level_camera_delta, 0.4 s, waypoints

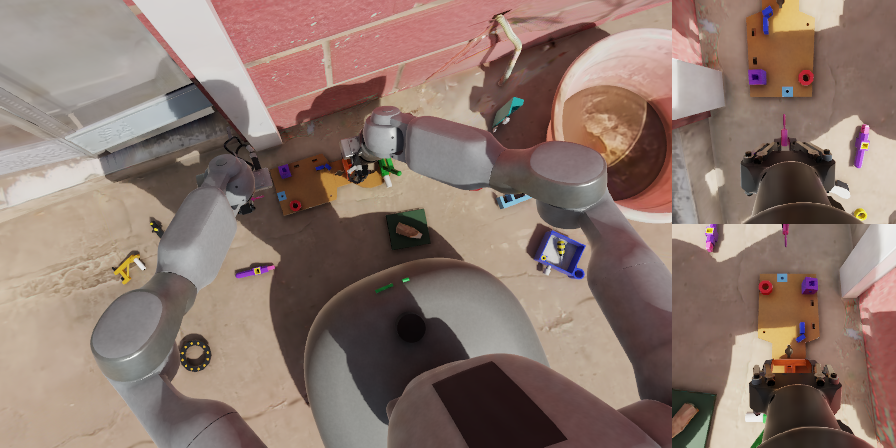R 28 1109 212, -26 96 -8, -30 0 95, 60. L -240 1081 122, -11 99 -1, 31 2 -95, 12. Camera 1142, 0 100 5, 100 0 0

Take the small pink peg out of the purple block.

R500500500500500499459 L501515499499500500488
